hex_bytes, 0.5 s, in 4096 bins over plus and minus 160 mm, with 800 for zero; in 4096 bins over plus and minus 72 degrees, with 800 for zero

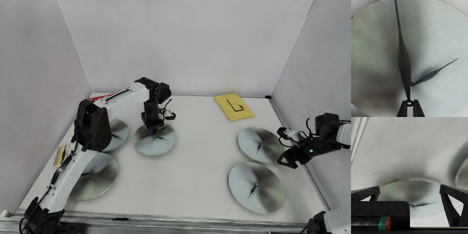R 463 626 432, -22 92 33, -84 0 -55, 96. L -97 623 562, -1 100 0, 50 1 -87, 9. Camera 691, 0 69 73, 100 -1 0

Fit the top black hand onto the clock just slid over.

8008008008008008000007F180A8A37EC7E7802FFF
